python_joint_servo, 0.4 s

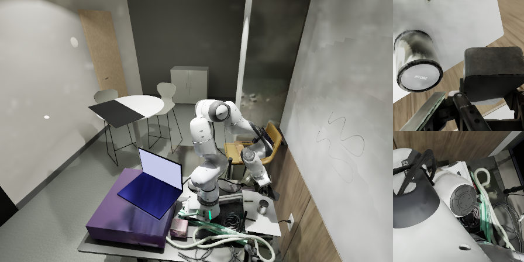R joints -35 -18 71 -162 124 176 -55, 371 100 162, 48 9 -87, 41 85 32, 47. Camera 26 -770 1091, -11 85 -51, 99 13 0
arm.servo_j([-0.618, -0.316, 1.242, -2.823, 2.161, 3.080, -0.955])
arm.gripper.move(0.047)

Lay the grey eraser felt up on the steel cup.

arm.servo_j([-0.799, -0.635, 1.654, -2.854, 2.423, 3.129, -1.019])
arm.gripper.move(0.007)
